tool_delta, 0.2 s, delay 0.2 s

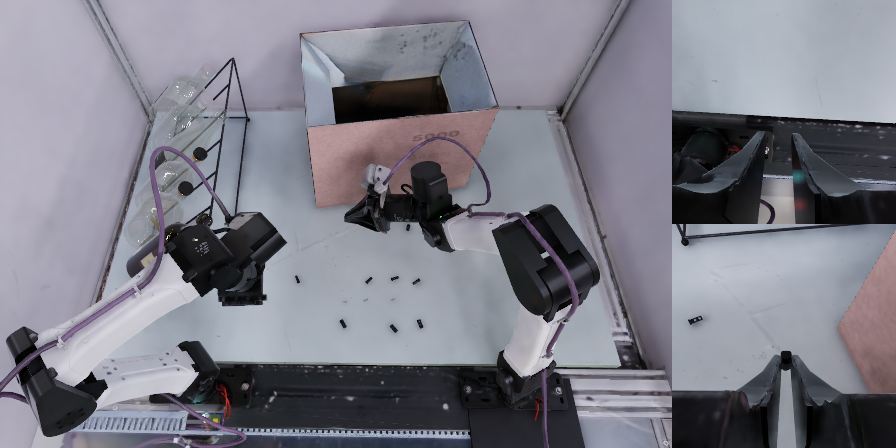R 7 838 517, -96 22 18, 17 -5 98, 8. L -181 791 315, -2 94 35, 100 2 3, 19. Camera 954, -2 86 51, 100 3 0

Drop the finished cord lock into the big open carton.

R543521472483490511495 L500539509502495487501
